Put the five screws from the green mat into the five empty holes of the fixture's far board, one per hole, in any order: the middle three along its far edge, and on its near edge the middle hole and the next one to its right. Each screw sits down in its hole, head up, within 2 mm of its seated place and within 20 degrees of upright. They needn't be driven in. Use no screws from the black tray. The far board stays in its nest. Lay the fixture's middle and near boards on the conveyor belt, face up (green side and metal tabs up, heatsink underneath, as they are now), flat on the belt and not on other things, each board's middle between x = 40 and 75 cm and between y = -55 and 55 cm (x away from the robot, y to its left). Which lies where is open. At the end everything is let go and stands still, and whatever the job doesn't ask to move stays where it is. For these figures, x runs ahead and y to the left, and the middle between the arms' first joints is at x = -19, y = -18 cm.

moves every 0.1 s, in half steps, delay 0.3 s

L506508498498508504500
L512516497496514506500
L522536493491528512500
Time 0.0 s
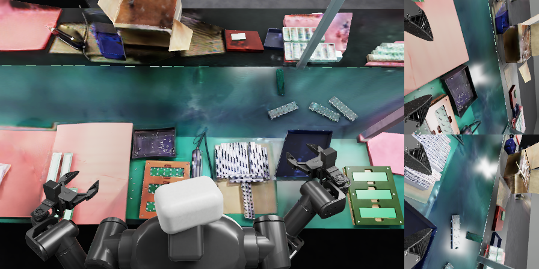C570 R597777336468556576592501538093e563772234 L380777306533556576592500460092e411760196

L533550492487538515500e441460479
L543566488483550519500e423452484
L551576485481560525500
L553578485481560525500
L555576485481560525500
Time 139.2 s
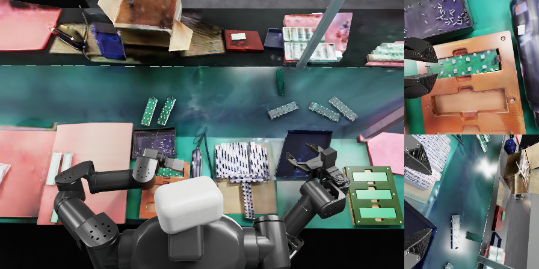C570 R597777336468556576592501538093e563772234 L439817318492600502482500402017e381734279

L407524479498484500500
L421530484500486502500
L444532491500490502500
L464534490498494500500
L482526497
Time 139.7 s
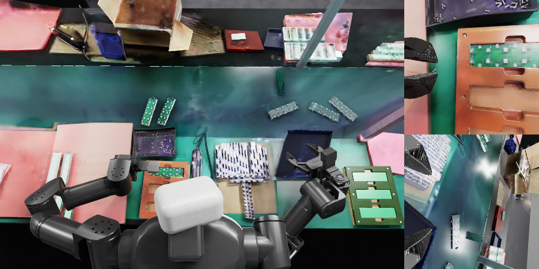C570 R597777336468556576592501538093e563772234 L413821313492600500498500400017e367728262

L492520498
L500510500e504514494
L502506498e504512494
L502504498
hold
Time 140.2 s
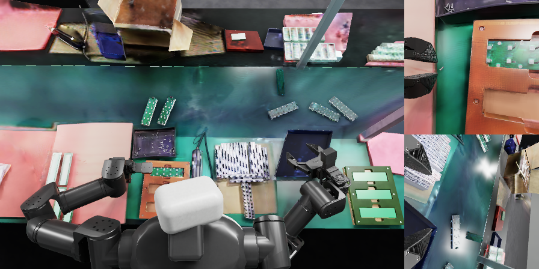C570 R597777336468556576592501538093e563772234 L407827312491600500501500400017e365728258

hold
L502508500
L500514500500502500500
L498524498500504500500
L498530498500504502500
L498528496
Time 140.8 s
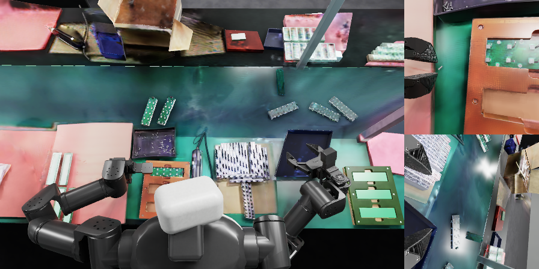C570 R597777336468556576592501538093e563772234 L407828312492600500501500400017e365730258

L500522496
L498514496
L500510496
L500506496498502498495
L500504496498502498495
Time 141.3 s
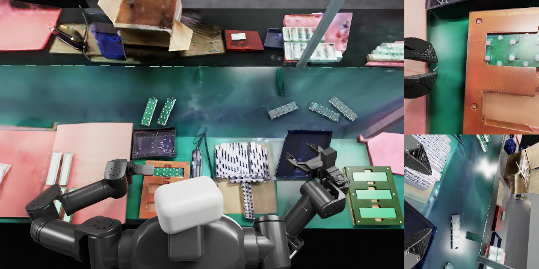C570 R597777336468556576592501538093e563772234 L406834312491600501499500400017e366732258

L498502496500500500494
L498504494500500502495
L498504494498500502495
L500502494498500500495
L500502496498500500495
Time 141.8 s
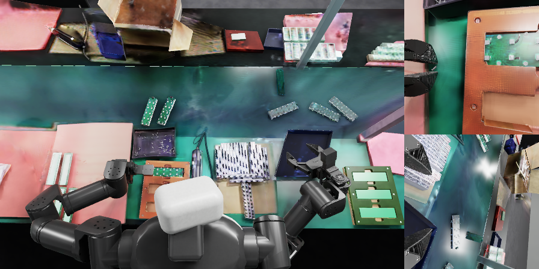C570 R597777336468556576592501538093e563772234 L406834312491600501498501400011e366732257

L500502494498500500495
L500502496500500500495
L500502496500500500507
L500502496
L500502496
L500502496
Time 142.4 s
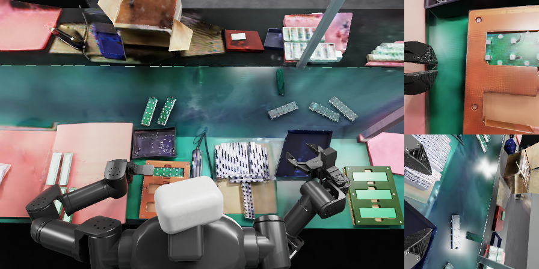C570 R597777336468556576592501538093e563772234 L406834312491600501498500400008e367732258

L502502496
L500502496
L500502496
L500502496
L500502496
L500502496
L500502496
L500502496
L500502496
L502502496
L502502496
L504502496
L506500496
L510500497
L514500497
L518500497
L520500497
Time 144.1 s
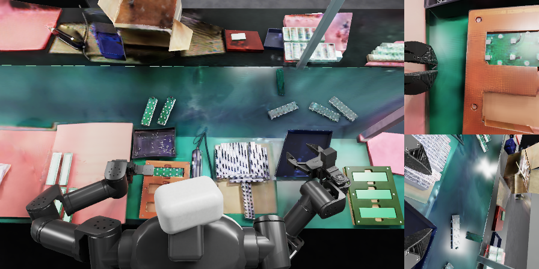C570 R597777336468556576592501538093e563772234 L406834312491600501499501400008e367732258

L522500499
L522500499
L522500499
L518500499
L516500499
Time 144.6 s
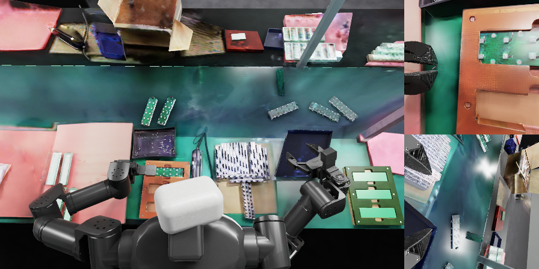C570 R597777336468556576592501538093e563772234 L409834312490600500499500400008e368733259

L512500499
L510500499500502498514
L508500500500502498506
L506500500
L504500502
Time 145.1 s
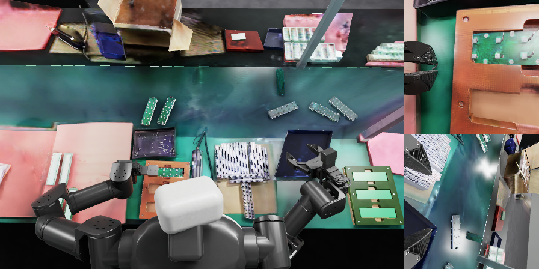C570 R597777336468556576592501538093e563772234 L411834311491600500499500400010e369735260

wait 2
L504496500
L504492500
L504484502
L502476506
L499470510
L500470508
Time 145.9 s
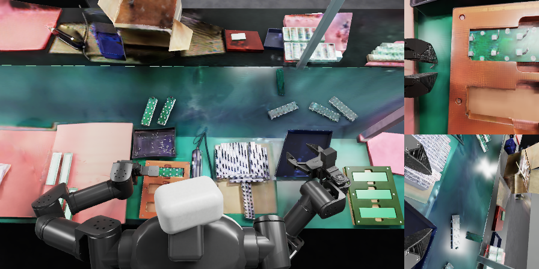C570 R597777336468556576592501538093e563772234 L413834310492600499498499400015e369734260

L499476510
L499482510
L500488508
L500492508
L498494508
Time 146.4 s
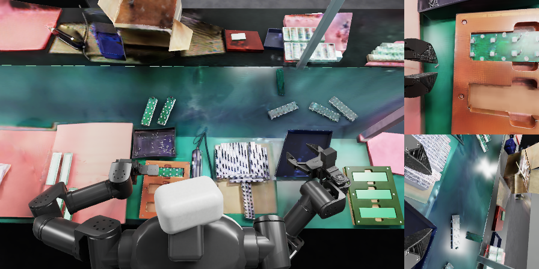C570 R597777336468556576592501538093e563772234 L413829310492600499498499400015e368733260

L498494508
L498494508
L500494508
L500494508
L500496504
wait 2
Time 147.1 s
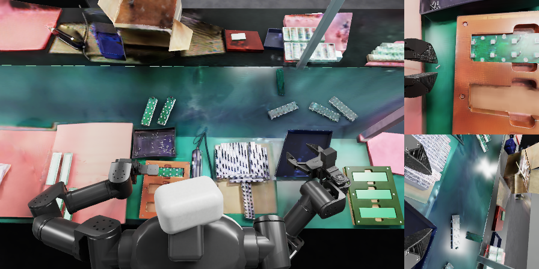C570 R597777336468556576592501538093e563772234 L413828311491600500498500400015e368732260

hold
L500492502
L500486500
L498476500500494496500
L498468500500488494500
L494468500503476488500
L494474494503468482500
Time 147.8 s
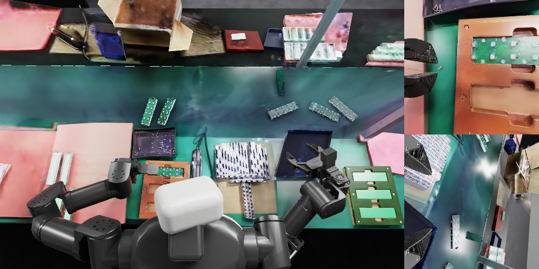C570 R597777336468556576592501538093e563772234 L413826311492600500499500400015e367731259

L488482497505460480500
L488492497505458478500
L486500497507458478500
L484502499509458480500
L484512497507464482500
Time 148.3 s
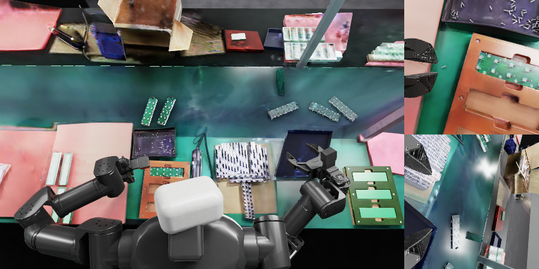C570 R597777336468556576592501538093e563772234 L412820310506600502526501403015e363728253

L484522497507470486500
L488532495502478492500e510528457
L496538494500486494500e514534467
L502532492500494494500
L498526492
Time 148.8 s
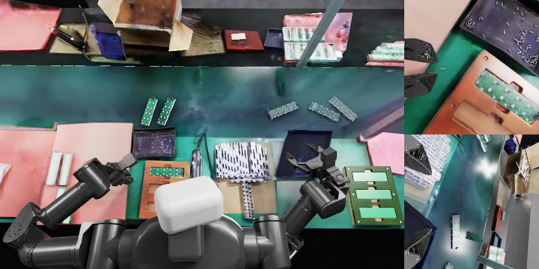C570 R597777336468556576592501538093e563772234 L409822311519597514554501416015e361727240

L496516496
L500508494
L502504496
L502504496
L502504496
